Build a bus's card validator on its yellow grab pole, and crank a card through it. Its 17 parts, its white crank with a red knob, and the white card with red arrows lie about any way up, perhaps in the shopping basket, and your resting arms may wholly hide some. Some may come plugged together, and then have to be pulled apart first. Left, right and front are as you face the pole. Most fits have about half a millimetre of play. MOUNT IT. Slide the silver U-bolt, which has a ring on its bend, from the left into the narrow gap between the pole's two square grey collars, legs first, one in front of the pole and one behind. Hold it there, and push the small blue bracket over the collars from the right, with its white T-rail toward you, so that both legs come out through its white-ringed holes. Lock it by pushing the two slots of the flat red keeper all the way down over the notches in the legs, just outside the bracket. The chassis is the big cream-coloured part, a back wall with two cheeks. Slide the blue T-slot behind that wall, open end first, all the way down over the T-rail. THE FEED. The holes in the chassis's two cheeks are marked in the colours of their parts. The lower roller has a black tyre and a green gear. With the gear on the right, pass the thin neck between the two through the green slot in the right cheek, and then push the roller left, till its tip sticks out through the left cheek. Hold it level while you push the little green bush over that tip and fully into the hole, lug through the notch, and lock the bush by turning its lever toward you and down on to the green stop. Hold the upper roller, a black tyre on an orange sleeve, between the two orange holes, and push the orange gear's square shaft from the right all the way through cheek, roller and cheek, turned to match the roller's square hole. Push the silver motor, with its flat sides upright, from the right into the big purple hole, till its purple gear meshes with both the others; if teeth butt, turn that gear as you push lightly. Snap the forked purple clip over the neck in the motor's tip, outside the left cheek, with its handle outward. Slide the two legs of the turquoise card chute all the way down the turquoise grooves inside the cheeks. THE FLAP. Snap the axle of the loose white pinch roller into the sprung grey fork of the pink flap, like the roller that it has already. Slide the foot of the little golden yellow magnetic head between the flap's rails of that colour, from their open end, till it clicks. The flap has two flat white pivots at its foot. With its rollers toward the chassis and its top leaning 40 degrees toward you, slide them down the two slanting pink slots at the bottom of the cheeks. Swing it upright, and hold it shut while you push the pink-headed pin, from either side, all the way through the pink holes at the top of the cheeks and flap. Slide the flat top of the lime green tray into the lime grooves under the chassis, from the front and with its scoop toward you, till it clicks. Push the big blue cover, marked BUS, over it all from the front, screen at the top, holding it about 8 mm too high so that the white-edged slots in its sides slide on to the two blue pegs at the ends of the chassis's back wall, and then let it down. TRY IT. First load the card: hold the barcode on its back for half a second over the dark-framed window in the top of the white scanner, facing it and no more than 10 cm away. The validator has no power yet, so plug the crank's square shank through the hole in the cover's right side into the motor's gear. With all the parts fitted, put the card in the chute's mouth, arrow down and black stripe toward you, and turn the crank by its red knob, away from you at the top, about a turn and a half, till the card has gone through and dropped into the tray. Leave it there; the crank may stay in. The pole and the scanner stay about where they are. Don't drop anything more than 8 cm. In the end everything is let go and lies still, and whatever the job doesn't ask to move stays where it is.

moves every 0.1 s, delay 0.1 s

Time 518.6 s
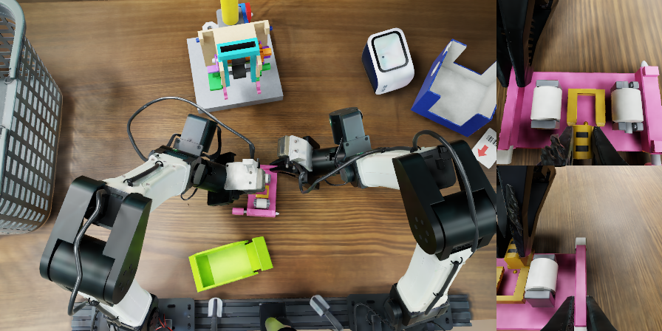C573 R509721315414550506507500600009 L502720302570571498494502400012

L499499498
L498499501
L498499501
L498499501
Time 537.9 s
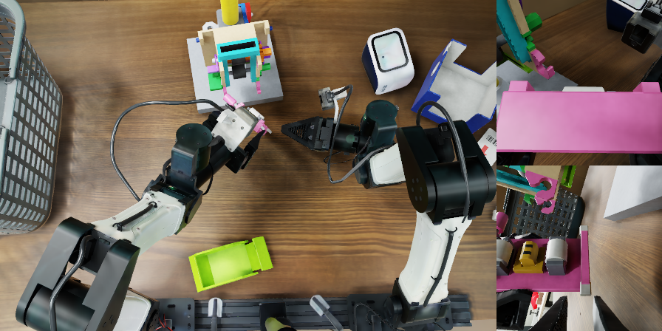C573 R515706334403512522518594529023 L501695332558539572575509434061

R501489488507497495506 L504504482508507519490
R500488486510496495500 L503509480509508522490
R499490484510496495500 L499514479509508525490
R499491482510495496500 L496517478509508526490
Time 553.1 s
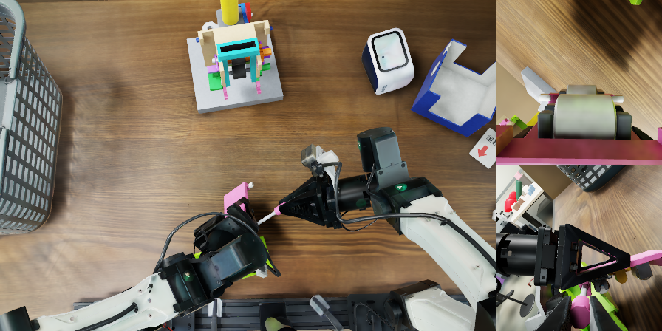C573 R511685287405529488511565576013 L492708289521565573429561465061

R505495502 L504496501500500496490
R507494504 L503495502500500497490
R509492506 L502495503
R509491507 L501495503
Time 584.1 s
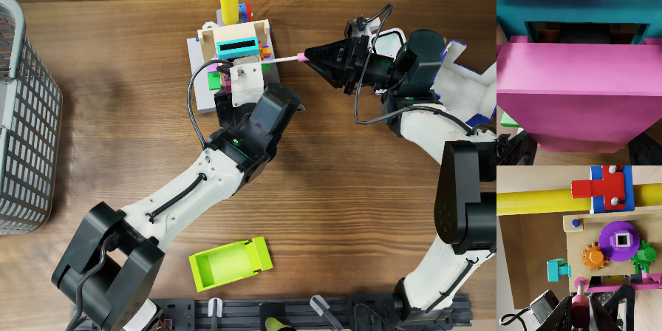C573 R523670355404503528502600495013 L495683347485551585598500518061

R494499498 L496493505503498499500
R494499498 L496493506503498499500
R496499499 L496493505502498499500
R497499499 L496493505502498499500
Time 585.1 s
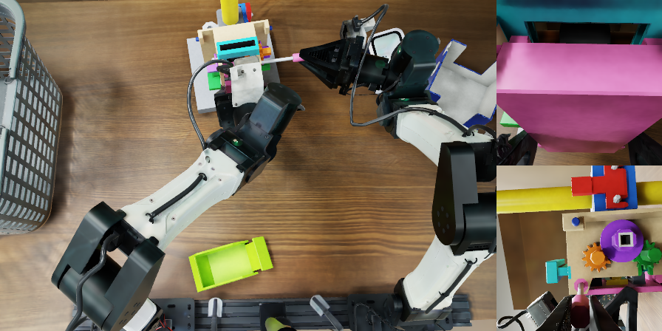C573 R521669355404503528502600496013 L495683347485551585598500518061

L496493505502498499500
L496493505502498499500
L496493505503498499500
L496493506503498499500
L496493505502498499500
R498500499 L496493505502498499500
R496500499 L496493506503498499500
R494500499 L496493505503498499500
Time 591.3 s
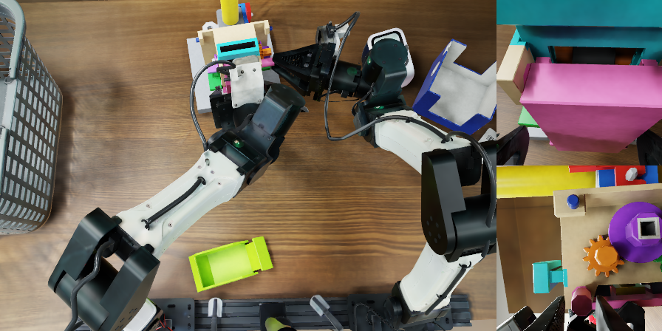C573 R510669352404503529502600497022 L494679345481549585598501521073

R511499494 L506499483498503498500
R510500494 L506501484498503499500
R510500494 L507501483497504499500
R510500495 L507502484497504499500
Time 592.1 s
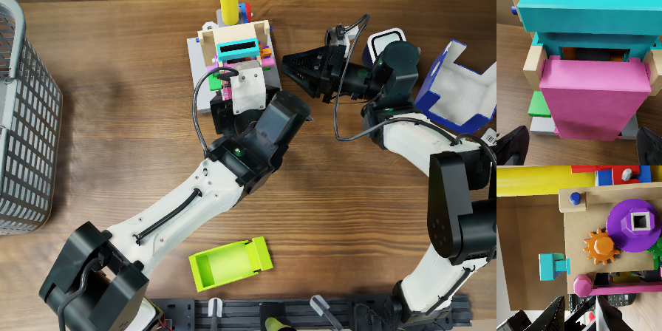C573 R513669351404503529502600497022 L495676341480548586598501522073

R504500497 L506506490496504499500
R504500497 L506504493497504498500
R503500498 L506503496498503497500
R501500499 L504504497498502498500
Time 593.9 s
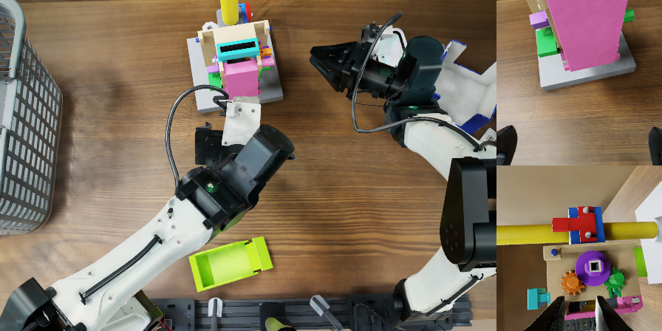C573 R530675361417516553516599496024 L493678319498565576599512492089

R537496537511522482500 L496514466489525509500
R538497535509521480500 L497515465489525508500
R539498532507520479500 L497517464489526508500
R539496530508519478500 L497518464490526507500
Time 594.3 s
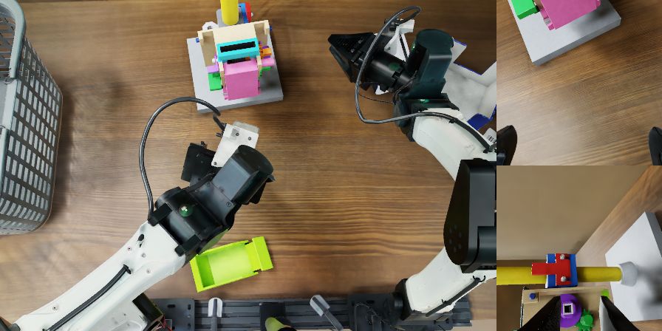C573 R541679369433528568533594494027 L490682307510574567593517467089

R540496527507518477500 L497518463490527506500
R541497524506518476500 L497518462490527506500
R543497521504517476500 L498519462491528505500
R543497519503516475500 L498520462491528504500
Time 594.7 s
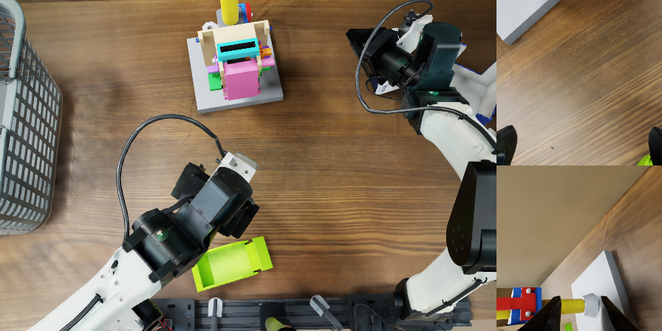C573 R553682374451541577551585488027 L488687294521581555581517443089

R544496516502515475500 L497521461491528503500
R544495514502514474500 L498520460492528502500
R545494511501513474500 L499521460492528500500
R545493509499512474500 L500522459492528499500
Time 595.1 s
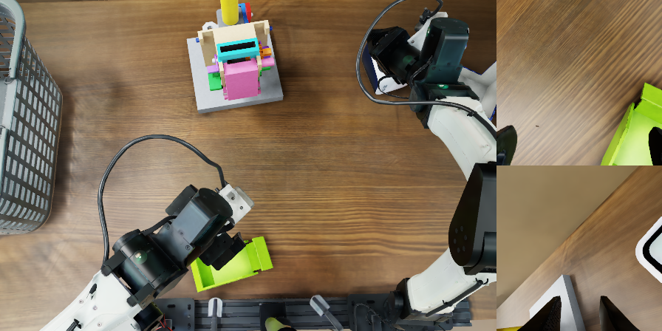C573 R564686375472553580568570478027 L486694281532586541563513423089

R533490508501509480500 L502516472494520499500
R532489507501508480500 L503517472495520499500
R533492503498508480500 L503519469495522498500
R529491504498507483500 L501518473495519499500
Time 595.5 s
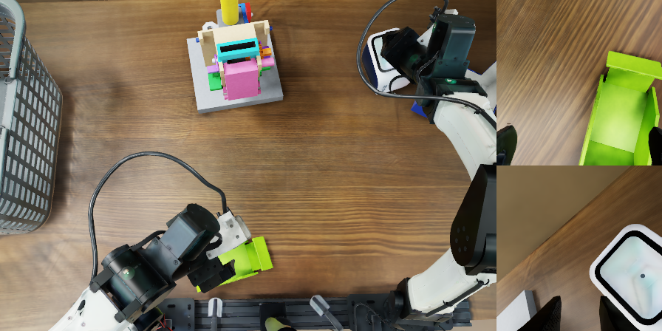C573 R573688375488560579578554470027 L485699271539587529547508412089

R533490503498507481500 L504520476495518498500
R535491501496507479500 L507524478496517497500
R540494497494507477500 L506520483497513498500
R543493496493507475500 L506510490498508498500
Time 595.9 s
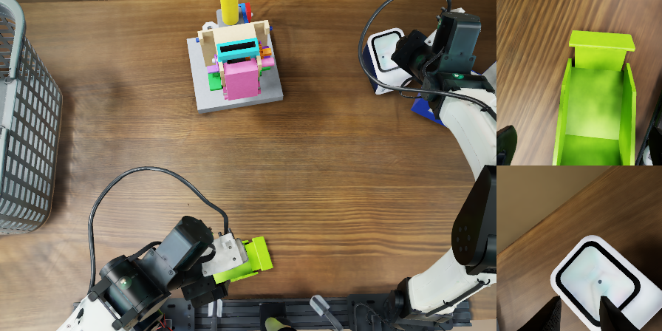C573 R582689373503567574585537463027 L485706264544588520534504406089

R532491499496506481500 L506501496499505498500
R529491500496505482500 L505501498499504498500
R527493499495505484500 L504501498499503499500
R528495498495505484500 L503501499499503499500
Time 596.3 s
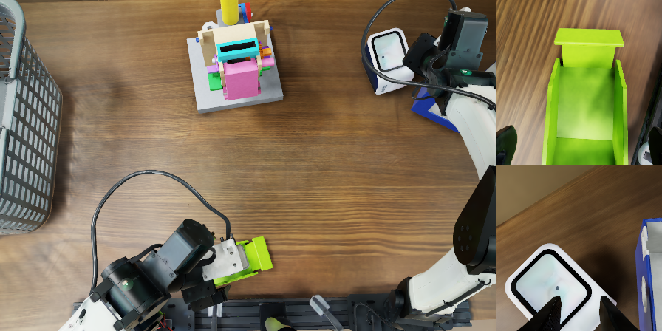C573 R590689370517570569589519458027 L486706263546587518531504405089

R522495501497504488500 L502501499
R519498502496504490500 L501501499
R516500503496503491500
R516501504497503492500
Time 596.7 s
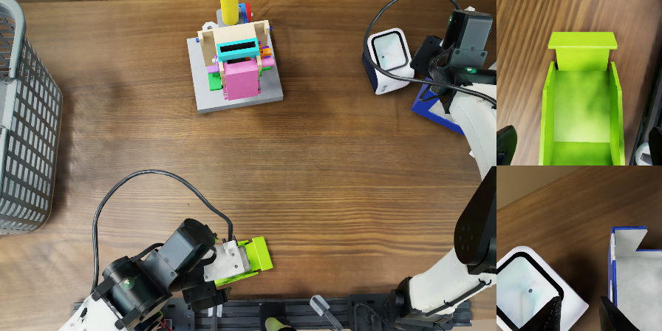C573 R595688369525571566589509456027 L487706262547587516528503404089

R515505504496503493500
R515508504496503494500
R514509504496503494500
R514511504495503494500
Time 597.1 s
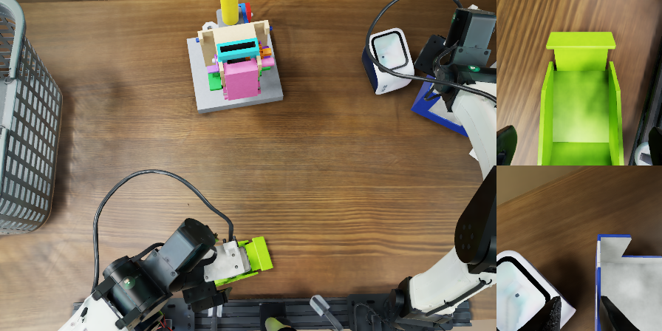C573 R598689368529570565589504455027 L487707262547587516528502404089

R511509504496503495500
R508507505497503496500
R506506505498503497500
R506506505498503498500
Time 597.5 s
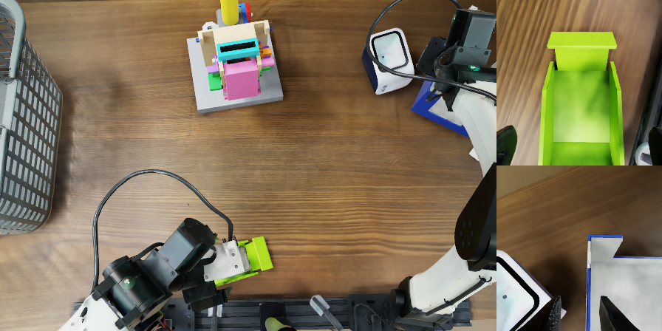C573 R600689368532571563589500455027 L487707262547587516529502404089

R505506505498502499500
R504506506
R503505504
R503503502
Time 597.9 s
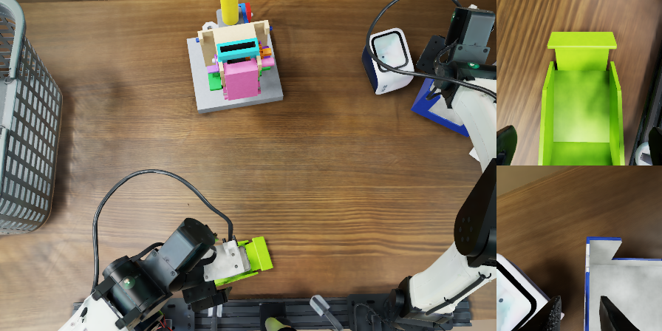C573 R600691369533571562589499454027 L487707262547587516529502404089

hold
hold
hold
hold
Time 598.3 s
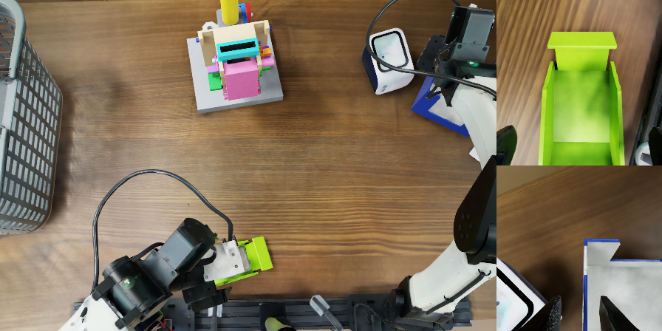C573 R601691370534571562589498453027 L487707262547587516529502404089

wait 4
R501506500501501500500 L500506501500499499500
R502513500 L501512501500499497500
R503519499 L500518500499500497500
R504527494499501500500 L500518497498501496500
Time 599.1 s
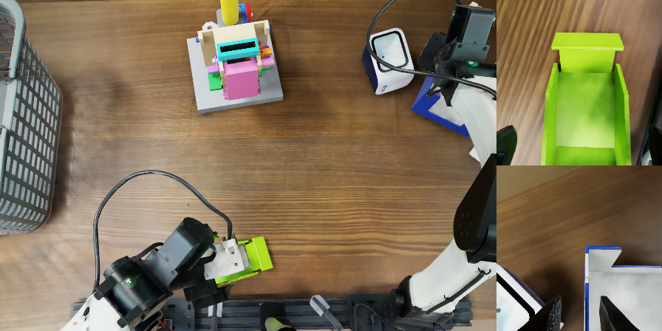C573 R602690372534569564588499453027 L487710264548586518531503405089

R503529495 L503515497499502497500
R503527498497500500500 L506514496499503498500
R503523501497500500500 L507512497
R503520501 L506512496
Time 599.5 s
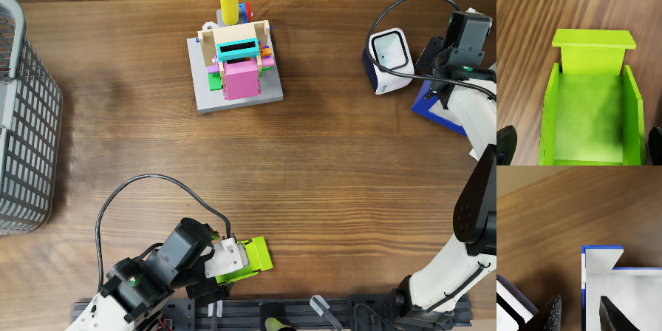C573 R603697372535569563588499452027 L488715265551584519531502405089

R503515502 L505510495
R502509504 L505508496
R502506506 L504508496
R502504507 L504508497
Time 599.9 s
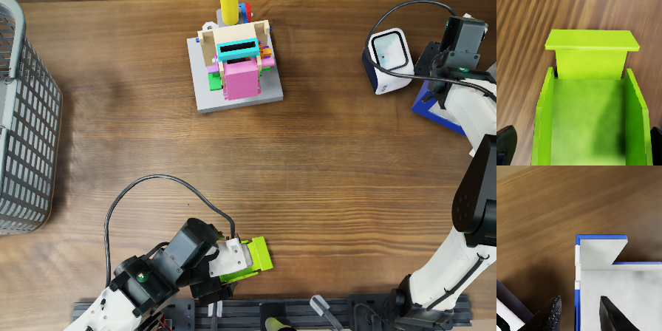C573 R604702373535571561588498452027 L490717265551584518530502405089

R502502507 L503507497
R502500505 L502505497
R501499504 L501503497
R500498503 L500502497
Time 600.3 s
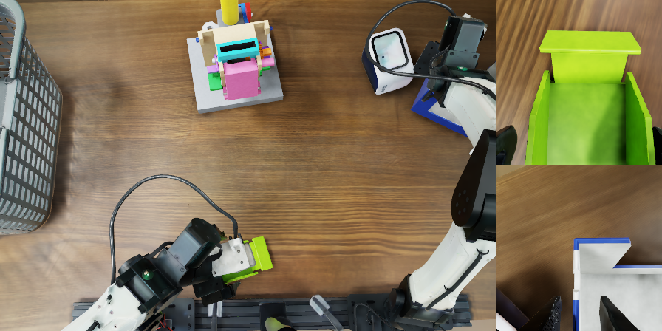C573 R605703374536571561587498451027 L490719265551584517530501405089

R499498503 L500501497
R499498503 L500501497
R499498503
R498499502
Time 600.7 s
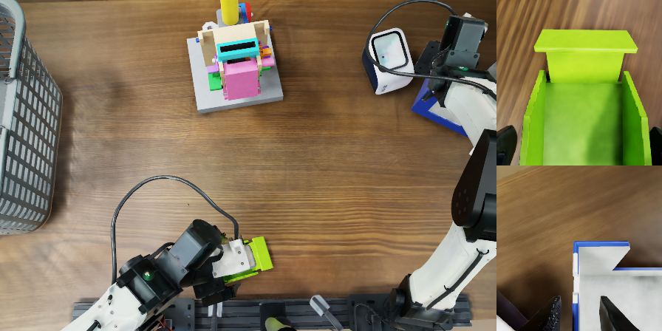C573 R605703374536570562587498451027 L491719264551585516529500404089

hold
hold
hold
hold
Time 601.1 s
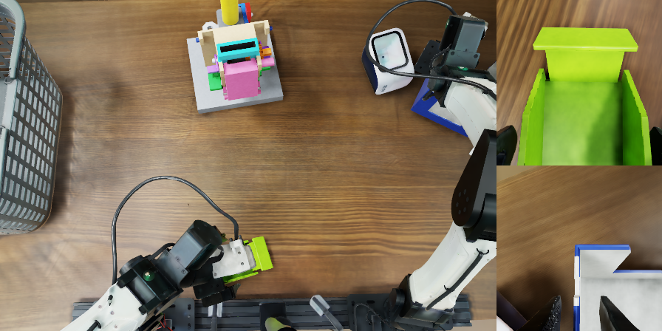C573 R605702374536570562588498452027 L490719264551585516530501404089

R499501500500499501472 L500500500500500500460
R499501500500500501472 L500501500500500500460
R499501500500500500491 L500500500500500500460
L500500500500500500460
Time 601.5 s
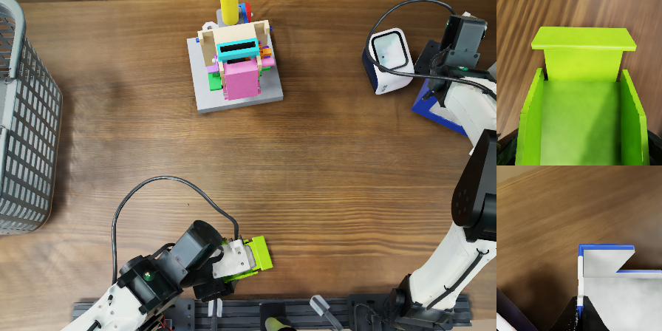C573 R605702375535570562588499453003 L490719264550585516530501404071

L500500500500500500460
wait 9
R501501499
hold
L500496501
L500491503
L500488504
L502483507
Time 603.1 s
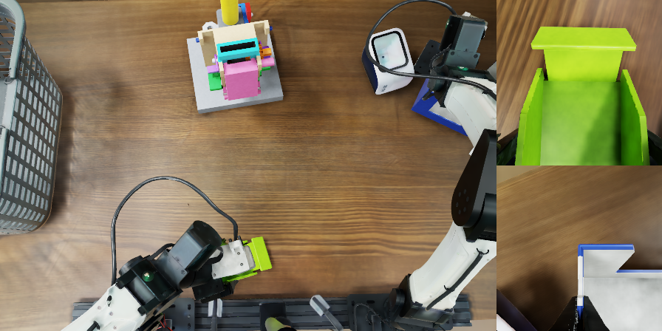C573 R605702375535570562588498452003 L490719263549586515530500405071

L505475522505496499490
L508468536508492498490
L510470546513488499490
L508477549515484500490
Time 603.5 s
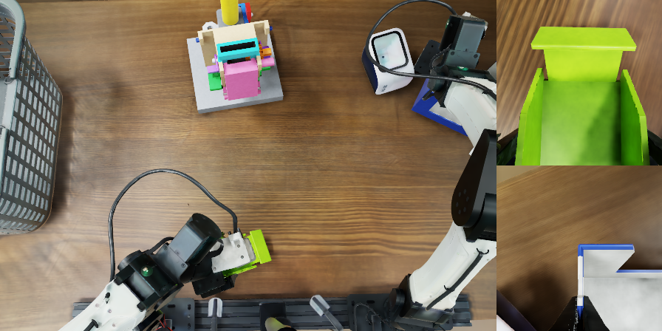C573 R605702375535570562588498452003 L490714269548585521535504406071

L505483549515480499490
L503485548515477499490
L503485545514476498490
L502485542514476497490
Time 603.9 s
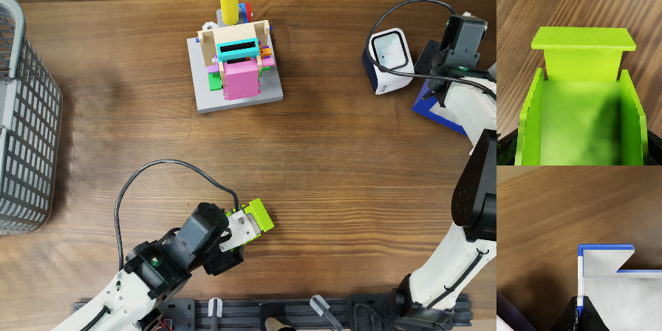C573 R605702375535570562588498452003 L492712282542581541552516416071

L501485540514476496490
L501485538514475495490
L500486536513475494490
L499486534512475494490
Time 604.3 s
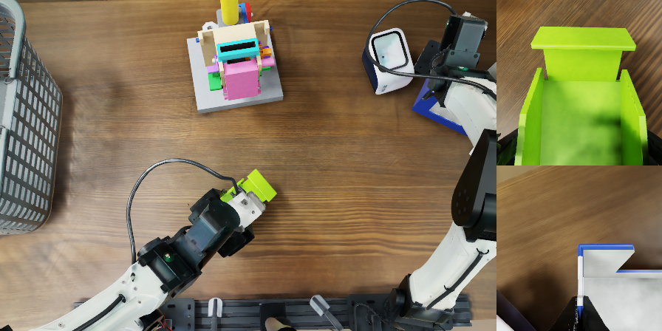C573 R605702375535570562588498452003 L494709294535571561570524432071

L498486533512475493490
L500485533512475492490
L501484533513475491490
L503483533513475491490
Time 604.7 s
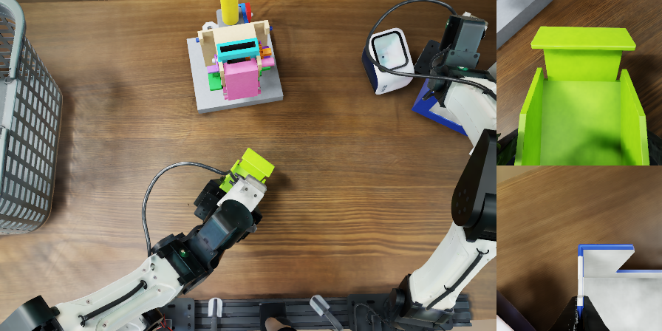C573 R605702375535570562588498452003 L494708302524562575584525452071

L505480533514475489490
L507480532515475488490
L507483530515475488490
L507486528514475488490
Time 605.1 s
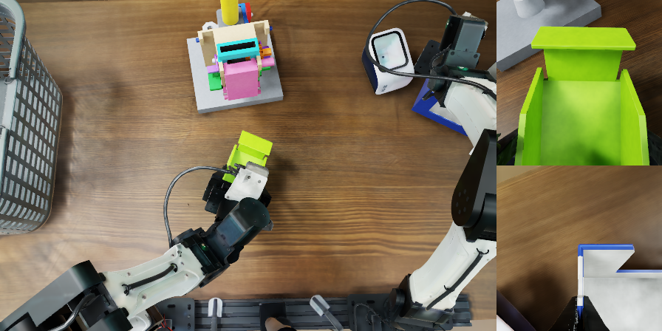C573 R605702375535570562588498452003 L497706310513550586594521474071

L506489526515476487490
L506490525516476487490
L503496524515477487490
L502500523515477487490
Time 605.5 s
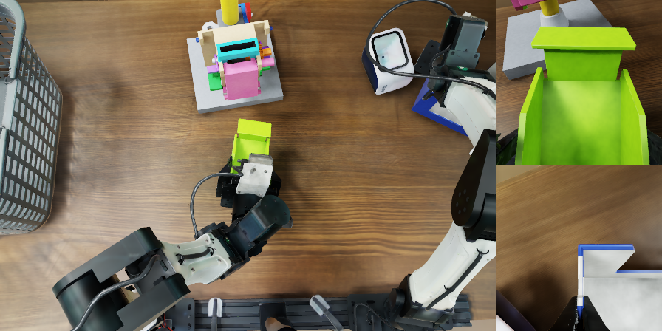C573 R605702375535570562588498452003 L500706317499537593599511496071

L498505527513480489490
L495510529512482491490
L494505522508487495490
L491502522504491498490
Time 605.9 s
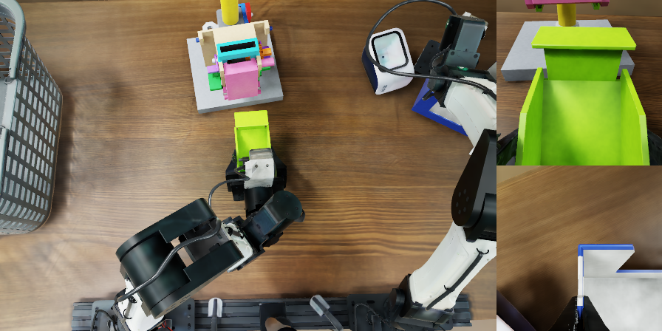C573 R605702375535570562588498452003 L501711323488527596599501512071

L493496523503495498490
L495495527503496498490
L498498525
L501499519
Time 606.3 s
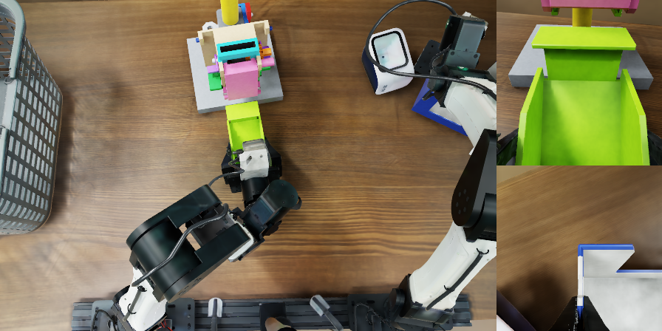C573 R605702375535570562588498452003 L498710329484525595598498517071

L502498518
L502498518
L501497519
L501497515
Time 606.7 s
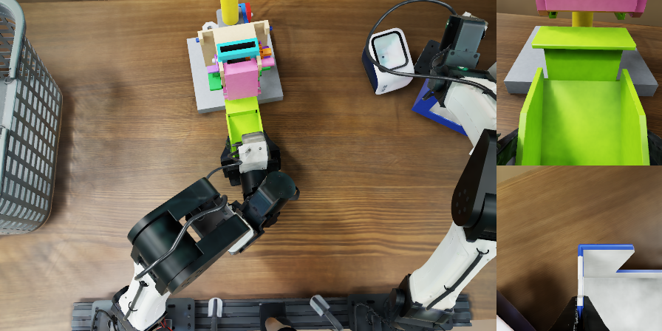C573 R605702375535570562588498452003 L497710332484525595599498517071

L502498514
L502498515
L501497517
L500497517
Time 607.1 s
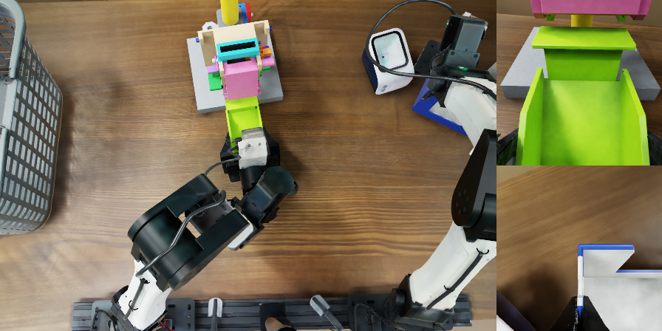C573 R605702375535570562588498452003 L497711334484526595599498517071

L501497514
L502498511
L502497510
L502497510
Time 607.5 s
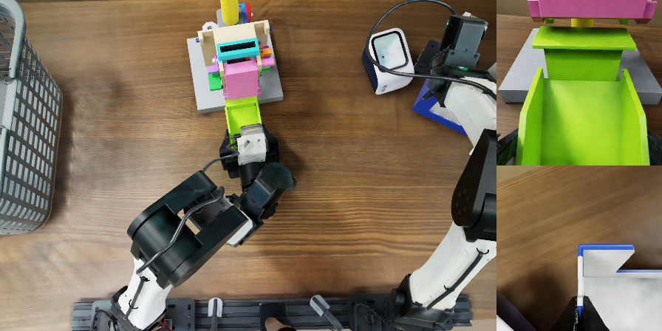C573 R605702375535570562588498452003 L497711335485526595599498516071

L502497509
L502497509
L501498507
L500499504
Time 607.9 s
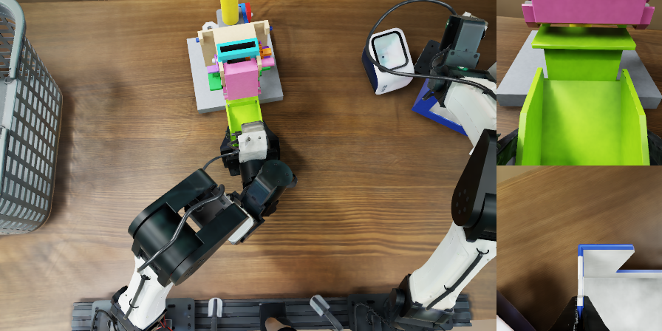C573 R605702375535570562588498452003 L497710337484525596599498517071

L500499502
hold
hold
hold
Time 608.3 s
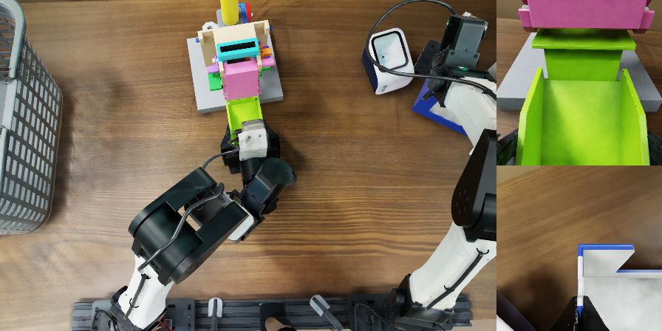C573 R605702375535570562588498452003 L497710338484525596599498517071

hold
L500500501
L499500502501499500490
L500500503
L500501503
L499500503
L499500503501499501490
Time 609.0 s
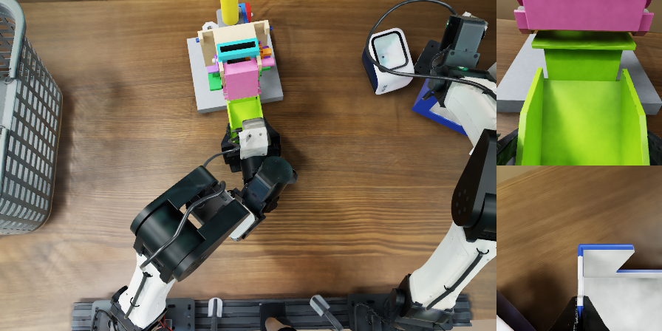C573 R605702375535570562588498452003 L498710339484524596599498517071

L500500503
L500501503
L499500503
L499500503
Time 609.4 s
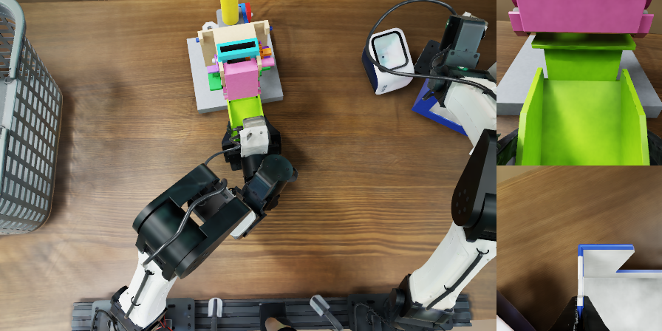C573 R605702375535570562588498452003 L498710340483523596598498517071

L500500503
L500500503
L500500504
L499500504
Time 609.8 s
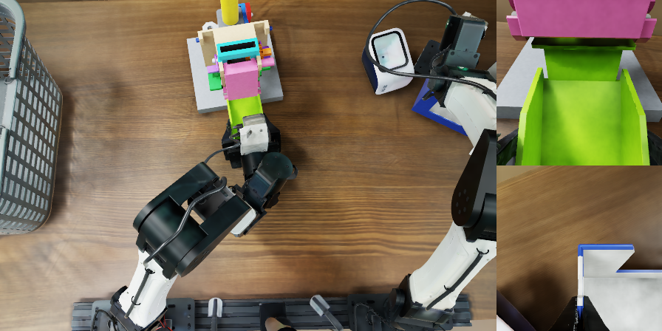C573 R605702375535570562588498452003 L497710341483523596598498518071

L500500504
L500500503
L500500504
L500500504
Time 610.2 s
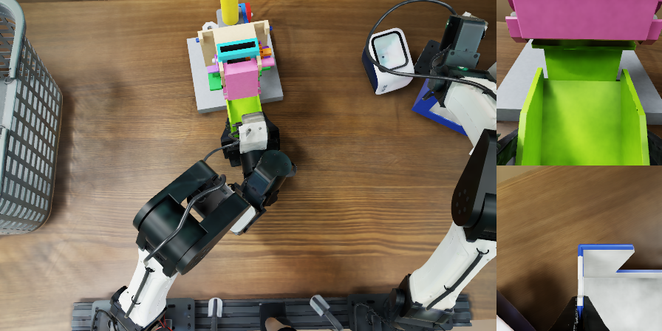C573 R605702375535570562588498452003 L497710342483523596598498518071

L501499503
L501499502
L501499502
L501499502
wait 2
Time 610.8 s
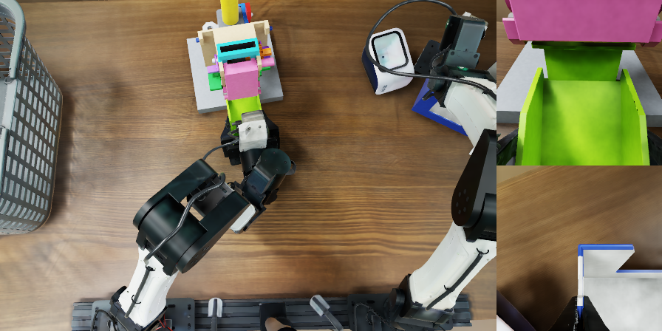C573 R605702375535570562588498452003 L497710343483523596598498518071

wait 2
L501499502
L500499504
L500499507
L499499508
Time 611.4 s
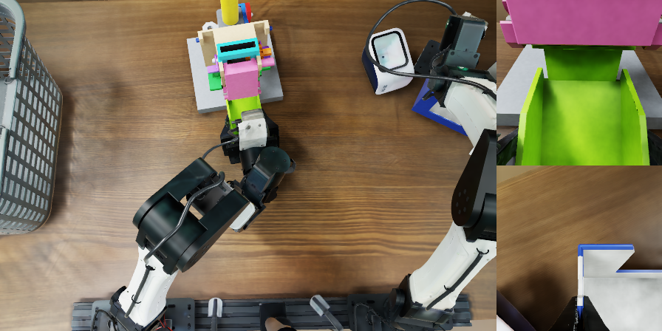C573 R605702375535570562588498452003 L497710344483523596598498518071

L499499509
L499499510
L499499510
L499499510
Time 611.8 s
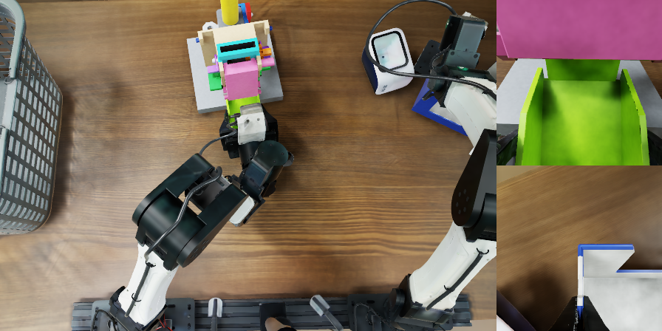C573 R605702375535570562588498452003 L496710347483523596598498518071

L499499510
L499499510
L499499507
L500499506
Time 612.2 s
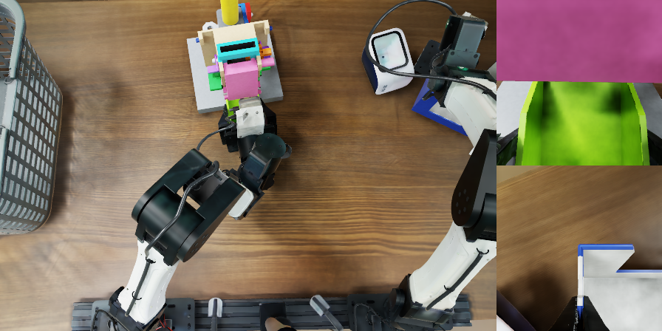C573 R605702375535570562588498452003 L496710350483523596598498518071

L500499506
L499499508
L498498510
L498498510
L498498510
L498498510
L498498510
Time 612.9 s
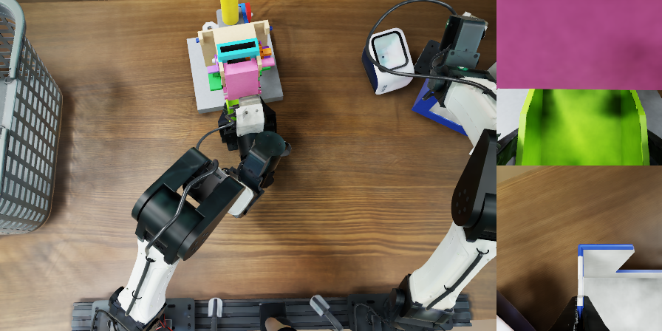C573 R605702375535570562588498452003 L496710351483523596598499518071

L498498510
L498498509
L498498509
L498498509
L498498509
L498498509
L498498509
L498498509
L498498509
L500498504
L502498499
L502498500501500500514
L501499500500500500514
L502499500500500500512
L500501498
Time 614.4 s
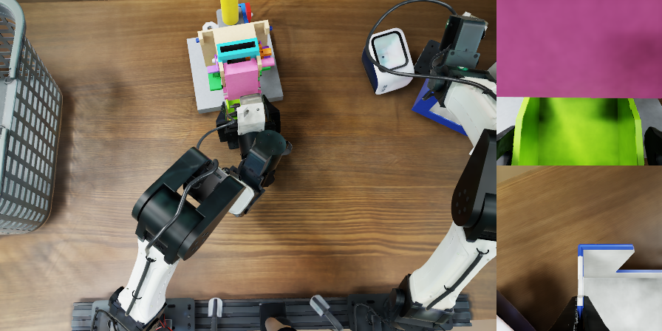C573 R605702375535570562588498452003 L496709352483523596598498518084

L500502497
L499502497
L500502491
L501501485
L500500480
L500499478
